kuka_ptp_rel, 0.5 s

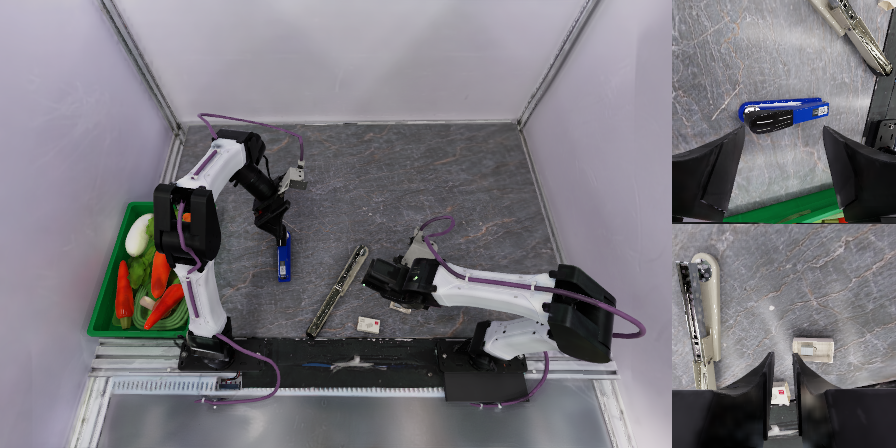R joints 65 76 43 -46 32 86, 151 -110 70, 55 -6 -84, -35 -92 -16, 18. L joints -9 115 94 -81 39 74, 311 175 113, -26 -59 -77, -93 -8 37, 80. Camera -161 14 954, 48 2 -87, 1 -100 -2

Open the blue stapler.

R: PTP_REL {A1 -8.31, A2 7.37, A3 5.78, A4 11.97, A5 -12.57, A6 -7.63}
R: GRIP(13.1)
L: PTP_REL {A1 0.00, A2 -0.05, A3 0.00, A4 0.00, A5 0.00, A6 0.00}
L: GRIP(80.8)
